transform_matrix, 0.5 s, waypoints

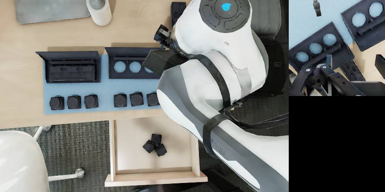R 666 49 145, 9 0 -100, 70 72 6, 74. Camera 525 199 793, 6 -6 -100, -24 -97 4
matrix: -0.712 0.696 0.090 0.666 0.699 0.715 0.001 0.049 -0.063 0.063 -0.996 0.145; gripper: 0.074

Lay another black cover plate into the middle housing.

matrix: -0.939 0.309 0.151 0.738 0.306 0.951 -0.038 0.002 -0.155 0.011 -0.988 0.138; gripper: 0.075
